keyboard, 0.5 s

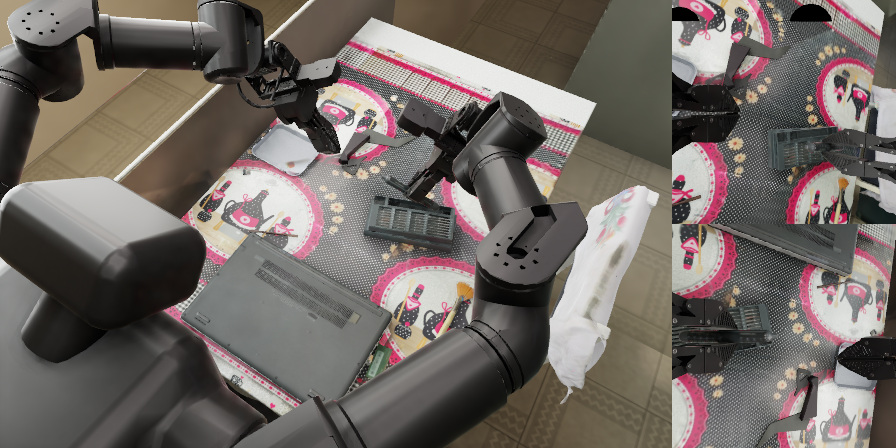R 158 808 583, -33 93 14, 38 -1 93, 17. L -8 799 691, 47 88 -5, -24 7 -97, 3. Camera 933, 0 85 53, 100 0 0

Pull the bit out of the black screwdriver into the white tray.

R> d14 f20 w6 k1 q5 l10 x17 L> a45 f30 w49 i6 q7 j8 x3
